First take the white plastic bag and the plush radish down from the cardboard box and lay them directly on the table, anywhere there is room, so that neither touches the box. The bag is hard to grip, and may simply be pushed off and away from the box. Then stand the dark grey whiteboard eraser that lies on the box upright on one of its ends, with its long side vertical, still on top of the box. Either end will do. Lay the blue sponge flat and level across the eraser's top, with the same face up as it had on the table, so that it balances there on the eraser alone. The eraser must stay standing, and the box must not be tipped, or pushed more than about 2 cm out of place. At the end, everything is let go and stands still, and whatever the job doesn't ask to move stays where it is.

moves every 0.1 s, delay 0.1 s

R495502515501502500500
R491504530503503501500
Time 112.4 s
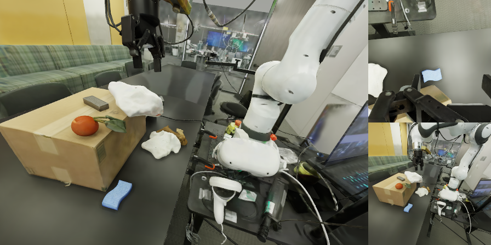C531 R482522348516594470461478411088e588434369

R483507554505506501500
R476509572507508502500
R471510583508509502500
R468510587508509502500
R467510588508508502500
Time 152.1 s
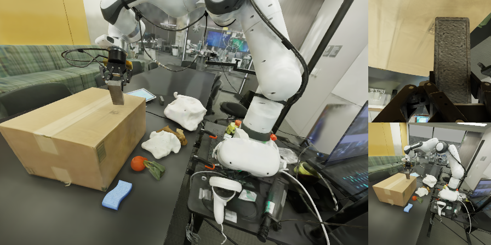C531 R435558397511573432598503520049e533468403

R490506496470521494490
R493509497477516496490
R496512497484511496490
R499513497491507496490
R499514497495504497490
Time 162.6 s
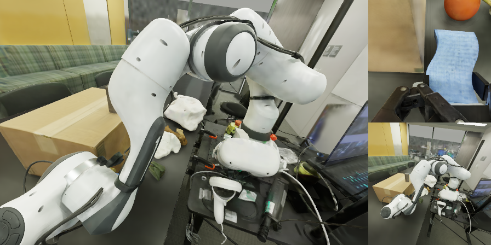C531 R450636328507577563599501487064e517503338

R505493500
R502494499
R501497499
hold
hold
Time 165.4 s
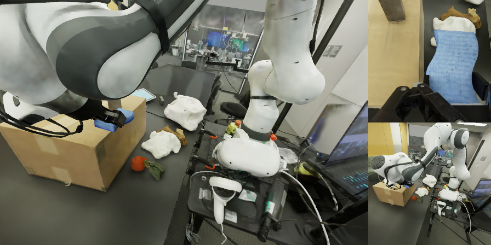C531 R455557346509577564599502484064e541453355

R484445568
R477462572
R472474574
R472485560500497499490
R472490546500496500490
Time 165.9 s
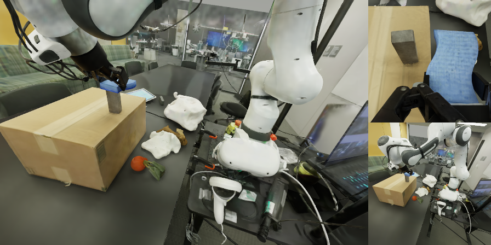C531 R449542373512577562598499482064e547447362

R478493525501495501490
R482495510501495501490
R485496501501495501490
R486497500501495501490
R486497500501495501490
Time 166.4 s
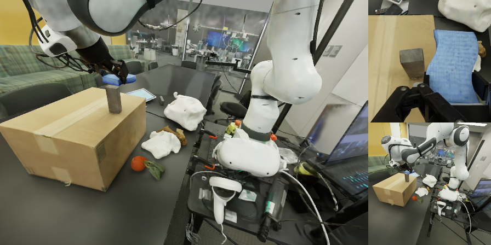C531 R446541379512578562598499482064e547447365

R486497500501495501490
R488498500501496501490
R492499500
R495500501
R498500501
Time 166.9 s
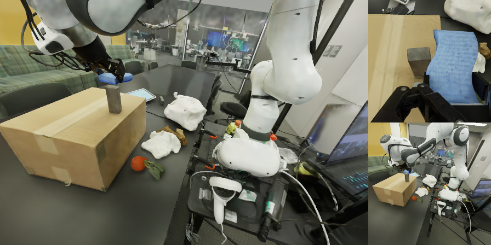C531 R443540379509577563599500486064e547447365

hold
hold
hold
hold
R493503509
R485505518
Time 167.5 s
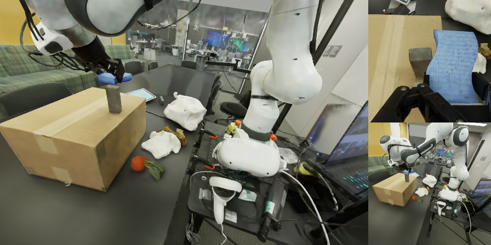C531 R443540380509577563599500486063e546448365

R476508528
R471511533
R472515532
R474518528
R482522517
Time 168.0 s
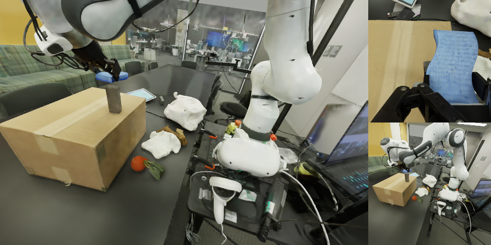C531 R435543390508577564599500486063e541451366

R488524508
R494517502
R497510500
R498503500
hold
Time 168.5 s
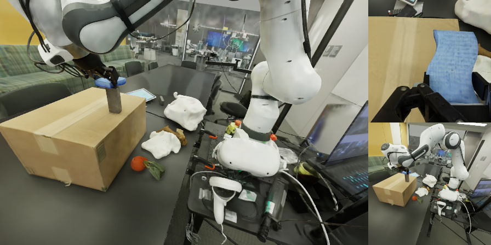C531 R432549393509577564599499487063e536455367

hold
hold
hold
R501501501
R501501500
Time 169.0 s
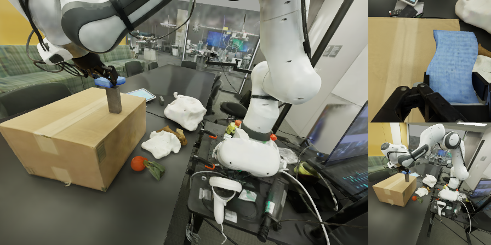C531 R431549393509577563599500487063e536455367

R501501499
R501501498
hold
hold
hold
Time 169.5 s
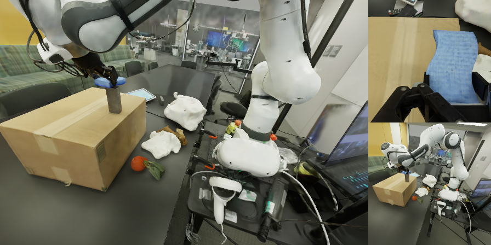C531 R431549393509577563599500486063e536455367

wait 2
R501502501
R501504501
R501506501
R501507500
R501505500
R500503500
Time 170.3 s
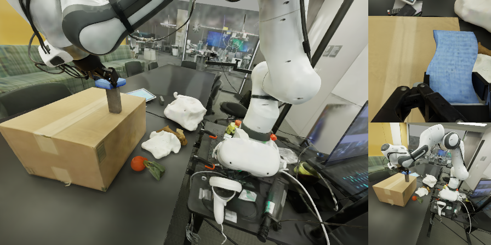C531 R431551393509577563599500486063e536456367

R500501500500500500525
R500501500500500501525
R500500500500500501525
R500501500500500500518
R500501500500499500510
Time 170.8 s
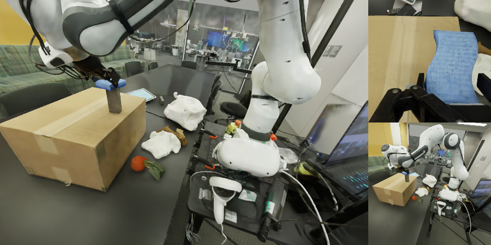C531 R431551393509577563599500485082e535456367

hold
R501487500
R501474500
R504459499
R508448499
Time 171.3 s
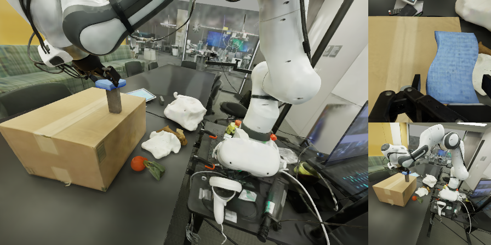C531 R431549393508577563599501486088e536455367

R520442495
R530442490
R534451488499500497500
R536461487499500496500
R529477490498500496500
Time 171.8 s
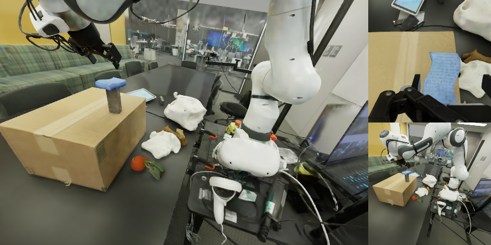C531 R435529392506576565599504486088e544449367

R522489493498500496500
R517497496498500496500
R514500497498501496500
R512499496498501496500
R510498496498501496500
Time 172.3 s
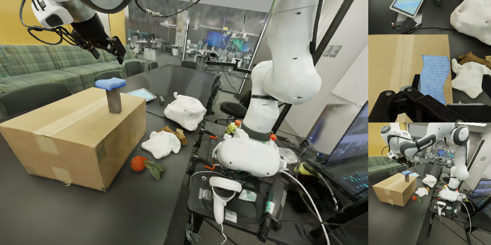C531 R438527391507576565599503486088e548446367

R509497497498500497500
R506496497
R503497499
R502498500
hold
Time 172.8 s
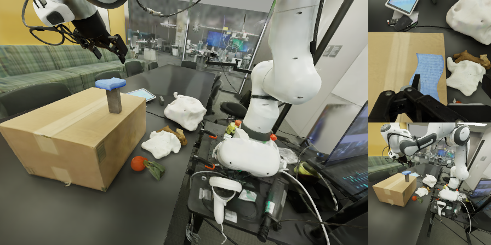C531 R441526390509577563599500486088e549446367

hold
hold
hold
hold
hold
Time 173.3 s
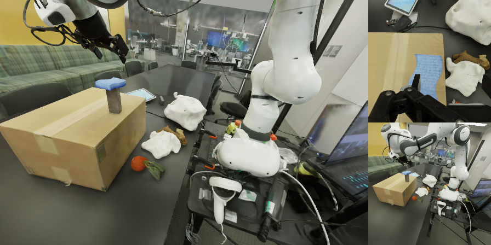C531 R441526390509577563599500486088e549446367

hold
hold
hold
hold
hold
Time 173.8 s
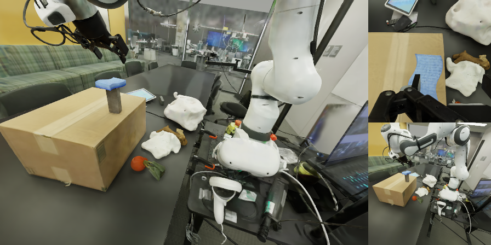C531 R441526390509577563599500486088e549446367

hold
hold
hold
hold
hold
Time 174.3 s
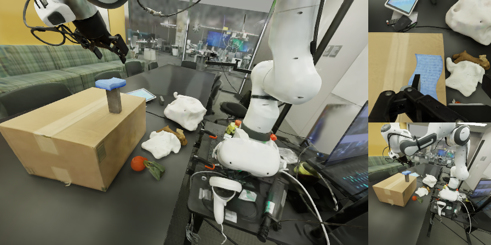C531 R441526390509577563599500486088e549446367

done
